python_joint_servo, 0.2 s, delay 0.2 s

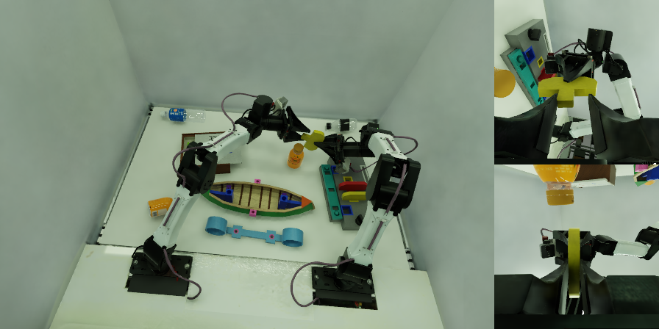R joints -11 120 94 -58 -67 98, 440 -216 191, 21 90 -38, -97 24 4, 14. L joints -33 140 124 -1 46 -72, 460 -158 217, 17 -96 -21, -3 -22 98, 43. Camera -195 21 944, 56 2 -83, 7 -100 2
right.servo_j([-0.192, 2.095, 1.632, -1.020, -1.174, 1.707])
right.gripper.move(0.014)
left.servo_j([-0.570, 2.452, 2.161, -0.025, 0.798, -1.264])
left.gripper.move(0.043)

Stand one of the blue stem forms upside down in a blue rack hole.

right.servo_j([-0.209, 2.087, 1.733, -1.184, -1.017, 1.611])
right.gripper.move(0.000)
left.servo_j([-0.510, 2.386, 2.116, -0.169, 0.893, -1.036])
